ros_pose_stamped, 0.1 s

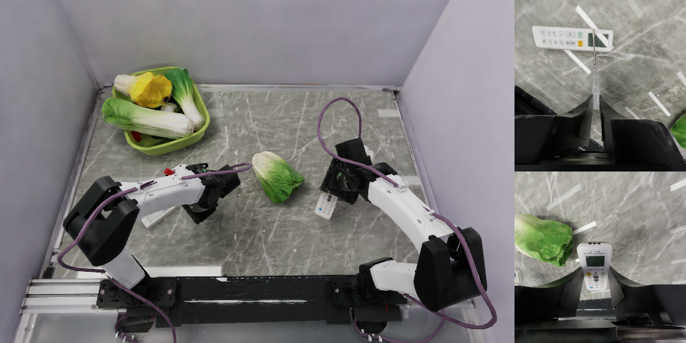R 263 -225 108, 49 2 -87, -36 -91 -21, 49. L 209 164 59, 29 38 -88, 71 -70 -7, 14. Camera -191 19 969, 51 -3 -86, -1 -100 3
right_pose: {position: {x: 0.2626, y: -0.2253, z: 0.1084}, orientation: {x: -0.946, y: 0.204, z: -0.243, w: 0.060}}
right_gripper: {position: 0.0490}
left_pose: {position: {x: 0.2094, y: 0.1636, z: 0.0595}, orientation: {x: -0.898, y: -0.364, z: -0.215, w: 0.125}}
left_gripper: {position: 0.0140}

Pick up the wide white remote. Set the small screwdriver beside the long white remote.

right_pose: {position: {x: 0.2613, y: -0.1938, z: 0.1299}, orientation: {x: -0.934, y: 0.162, z: -0.306, w: 0.092}}
right_gripper: {position: 0.0380}
left_pose: {position: {x: 0.2357, y: 0.1986, z: 0.0733}, orientation: {x: -0.889, y: -0.381, z: -0.232, w: 0.107}}
left_gripper: {position: 0.0005}
